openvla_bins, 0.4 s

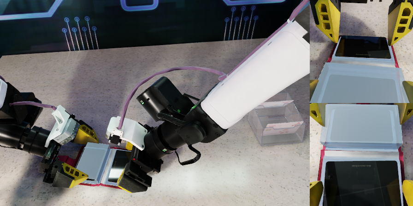R -62 135 571, -66 51 55, 11 -66 74, 89. L -148 125 577, 90 37 23, -7 65 -76, 93. Camera 495, -4 -75 -66

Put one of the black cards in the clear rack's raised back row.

127 128 128 127 128 129 226 128 128 128 128 128 128 239
